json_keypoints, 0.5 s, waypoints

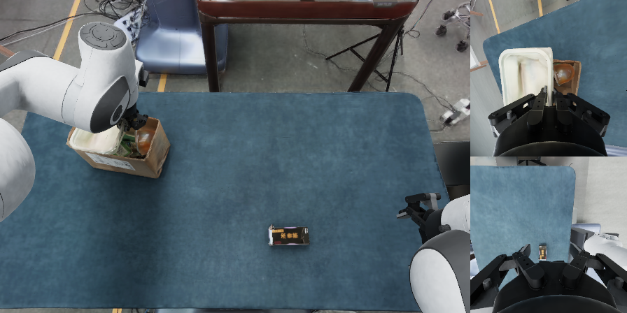R 313 -358 321, 1 -1 -100, -100 -3 -1, 85. L 611 269 209, 3 25 -97, -17 -95 -26, 7. Camera 248 -31 867, 39 0 -92, 2 -100 0
{"right": {"points": [311.1, -357.2, 440.6, 364.9, -356.7, 321.2, 260.1, -360.0, 320.0]}, "left": {"points": [607.8, 238.6, 325.0, 608.8, 256.1, 205.5, 613.5, 282.2, 212.5]}}

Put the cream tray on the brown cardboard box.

{"right": {"points": [311.5, -356.3, 440.3, 365.3, -355.8, 320.9, 260.4, -359.1, 319.7]}, "left": {"points": [610.4, 240.1, 312.2, 611.6, 260.1, 193.4, 615.1, 279.2, 198.4]}}
